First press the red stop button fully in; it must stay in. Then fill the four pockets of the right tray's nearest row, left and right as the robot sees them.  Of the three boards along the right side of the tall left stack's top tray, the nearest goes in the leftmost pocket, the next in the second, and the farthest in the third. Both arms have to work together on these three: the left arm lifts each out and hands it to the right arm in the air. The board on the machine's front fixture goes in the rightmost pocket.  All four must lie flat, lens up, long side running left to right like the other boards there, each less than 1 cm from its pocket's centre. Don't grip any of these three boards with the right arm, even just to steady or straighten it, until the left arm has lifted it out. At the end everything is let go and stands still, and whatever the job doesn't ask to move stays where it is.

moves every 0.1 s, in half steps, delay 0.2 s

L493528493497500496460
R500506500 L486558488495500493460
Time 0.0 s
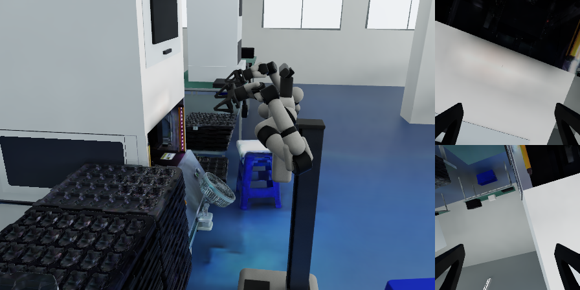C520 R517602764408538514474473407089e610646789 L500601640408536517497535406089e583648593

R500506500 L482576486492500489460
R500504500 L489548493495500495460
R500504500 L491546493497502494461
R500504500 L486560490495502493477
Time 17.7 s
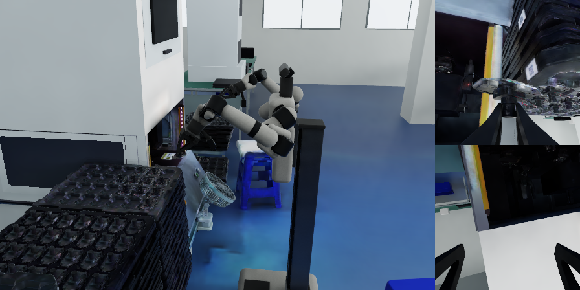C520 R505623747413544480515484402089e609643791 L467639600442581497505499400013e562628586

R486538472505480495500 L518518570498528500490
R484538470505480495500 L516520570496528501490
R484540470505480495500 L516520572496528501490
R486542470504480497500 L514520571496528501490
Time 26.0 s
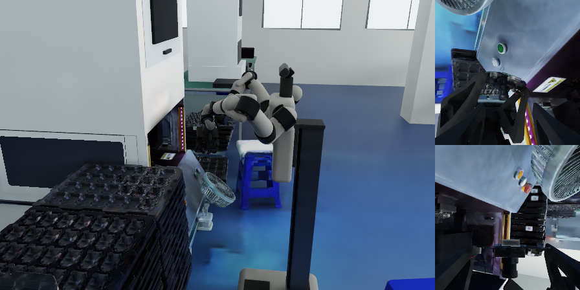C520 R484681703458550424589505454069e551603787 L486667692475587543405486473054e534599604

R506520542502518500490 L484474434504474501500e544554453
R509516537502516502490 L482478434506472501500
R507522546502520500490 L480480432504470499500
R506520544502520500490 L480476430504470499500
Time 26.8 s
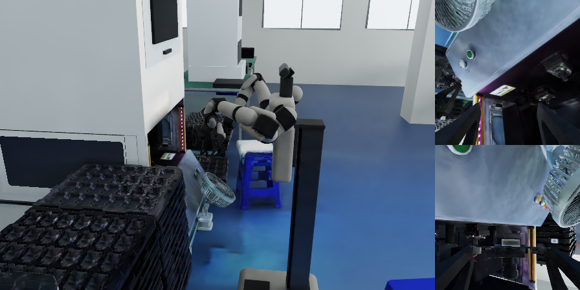C520 R489692720444554437575501434069e561608795 L481658668462585536420488442055e550613591

R504516540502518502490 L480474432506472501500
R504516542502518502490 L480474428506472499500
R506518542500518500490 L478472430504472501500
R504518542500518500490 L480472432504472501500
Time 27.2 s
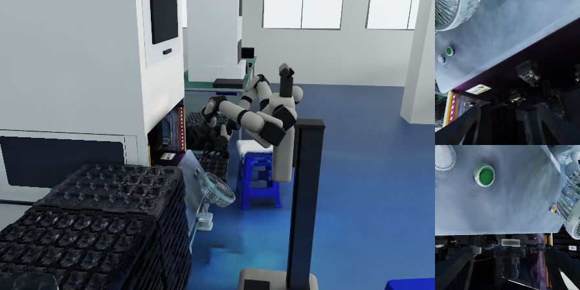C520 R491698730437556446565500424069e567611797 L478654654456584531432491427055e555619588

R504518544502520500490 L482472430504470501500
R504516542502518502490 L480472430504470501500
R502514540502518502490 L482472430504472501500
R500518544502518502490 L482472428504472499500
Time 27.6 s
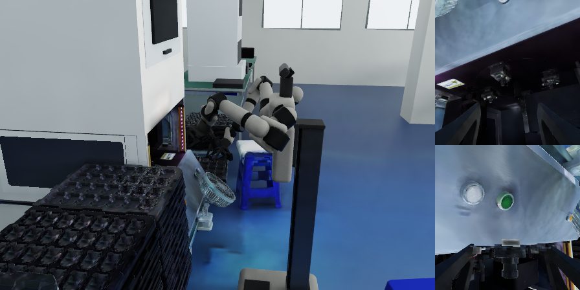C520 R494704739432559456554499416069e571613799 L474649642450583524448493415055e558622587

R502518542500518502490 L482474430504472499500
R501518546502518502490 L482476432502472502500
R503520550502520500490 L484476428502472502500
R501518546502518500490 L484476432504474499500
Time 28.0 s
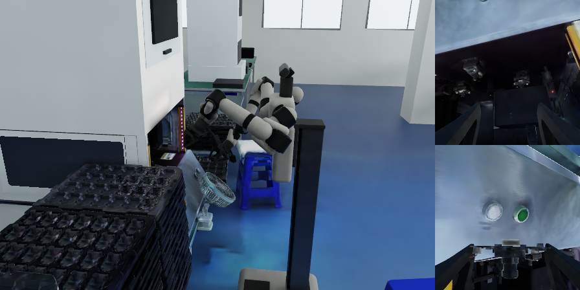C520 R497710746429560464543498410069e574614800 L471644629446583516465495407055e560624587

R503520546502520500490 L484480430504472499500
R503522548502520500490 L482482428502470500500
R507524548502520500490 L482486432502474500500
R505522548502520500490 L480490432502474500500
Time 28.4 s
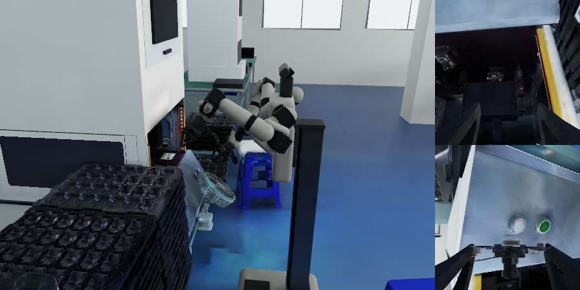C520 R498715755426562475531498405069e576615800 L468638615443582507484498401055e560624587

R509528549502522498490 L476494431502470498500
R509528547502520498490 L476492435502472500500
R510528545500520498490 L475496437502474500500
R511530549500522498490 L470498432500470500500
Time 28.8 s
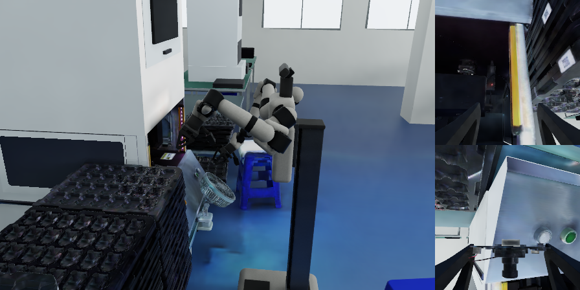C520 R500719764424563485519500402069e577617801 L464636603442582499502500400055e559623587

R511530547501522496490 L470498434500472500500
R513530547501522496490 L468500434498472500500
R512528545502520498490 L466502434498472500500
R513530547502520498490 L467504442498474500500
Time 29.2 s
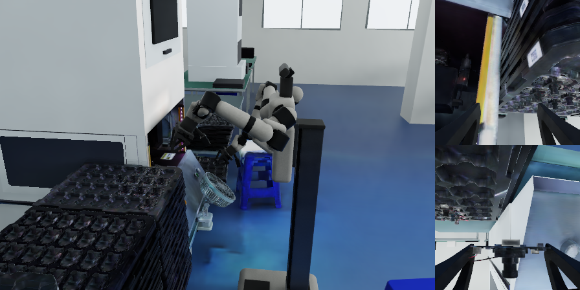C520 R501724773424565496506500400069e580621801 L458636591443582489521501402055e557621587

R508520527500514498490e524522501 L479500465500484500500
R504520516500508500490e530532500 L484502470500488500500
R502522512 L483502468498488500500
R494518513502504502490 L485504466498486500500
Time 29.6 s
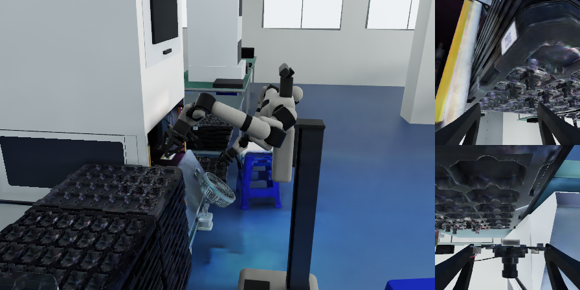C520 R504730779425566504495500400069e585627801 L453636582445581481534501406055e554619588

R501520506 L486502474500488500500
R505518503 L490502475500490500500
R501514508500502500490 L493504477498492498500
R499510504e527528494 L493502481498494500500
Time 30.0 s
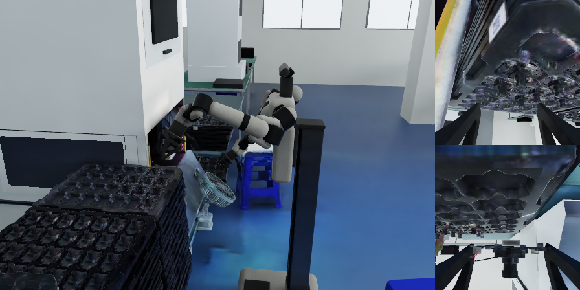C520 R504734781425566505493500400069e590633801 L450637578446581477540501408055e553617588

R499508504e529528494 L491504481500492500500
R499508504500502502490 L493504481500492500500
R483494507503502506490 L495504482500494498500
R483490507 L496502488
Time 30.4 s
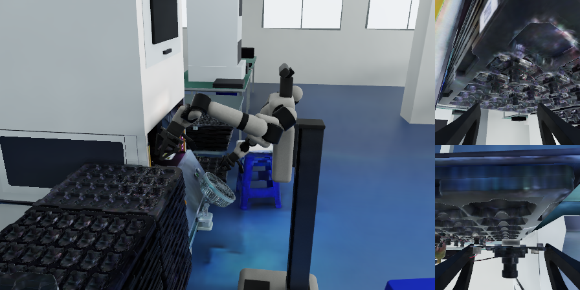C520 R506738781427568506492499400069e594637800 L449637576447581475544501410055e552616589

R491494505 L499502492
R493494507 L501502494
R493494505 L501502492
R491494505 L501502492
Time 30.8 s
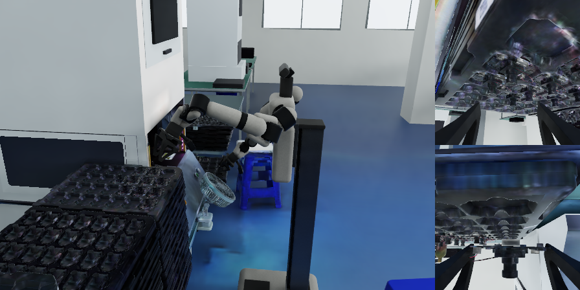C520 R505737781426567506492499400069e595638799 L448637575447581475544501410055e551616589

R493494505 L501502492
R495496505 L501502496
hold
hold
hold
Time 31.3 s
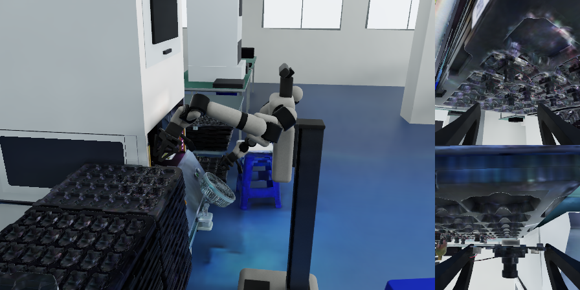C520 R505737782426567506491500400069e595639799 L449637574448581474545501411055e551616589

hold
R497508505500496500490 L495514497
R495518511502494500490 L491530495
R499522510 L491538495
R502520502500498500490 L494536499
R498514498 L492526501
